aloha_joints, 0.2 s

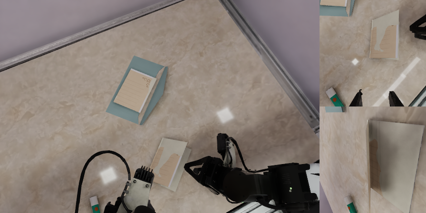R joints 66 74 25 8 20 106, 188 -125 83, 60 50 -63, -48 -41 -78, 39. L joints -70 93 72 -38 -13 -22, 174 29 161, 39 -40 -83, -71 -71 0, 32. Camera 147 1 766, 32 -17 -93, -45 -90 1
[-1.220, 1.621, 1.254, -0.664, -0.235, -0.387, 0.34, 1.152, 1.287, 0.434, 0.136, 0.344, 1.854, 0.41]

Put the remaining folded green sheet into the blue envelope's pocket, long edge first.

[-1.220, 1.621, 1.254, -0.664, -0.235, -0.387, 0.33, 1.140, 1.327, 0.460, 0.154, 0.334, 1.846, 0.50]
